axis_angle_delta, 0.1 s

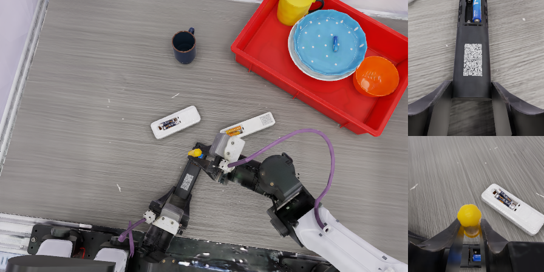R 239 30 143, 29 94 -16, 96 -29 -1, 15. L 151 58 17, 94 -28 -21, -29 -96 1, 40. Camera 145 1 756, 22 2 -98, 13 -99 0

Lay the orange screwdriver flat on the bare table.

right position: -0.2 -2.3 1.1; rotation: -0.66 0.66 -0.37 8.8; gripper: 0.0
left position: 0.0 0.0 0.0; rotation: 0.84 -0.13 -0.53 0.1; gripper: 2.6
